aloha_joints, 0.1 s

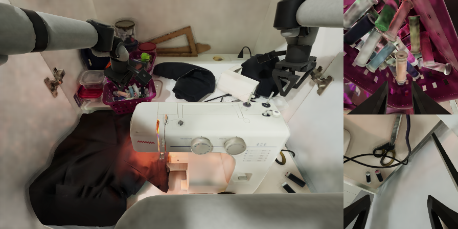R joints -87 35 -84 -69 12 77 -85, 490 -311 225, -25 -14 -96, 58 -82 -4, 69. L joints -83 38 -86 -71 -6 4 -63, 587 246 173, 17 16 -97, -91 41 -9, 28. Torso joints 593. Base. Camera 62 61 558, 69 0 -72, -1 -100 -1
[-1.457, 0.671, -1.502, -1.242, -0.100, 0.067, -1.095, 0.31, -1.527, 0.617, -1.472, -1.196, 0.205, 1.347, -1.490, 0.77, 0.593, 0.000, 0.000, 0.000]

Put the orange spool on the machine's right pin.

[-1.443, 0.664, -1.502, -1.237, -0.110, 0.070, -1.075, 0.31, -1.527, 0.617, -1.472, -1.196, 0.205, 1.347, -1.490, 0.78, 0.593, 0.000, 0.000, 0.000]
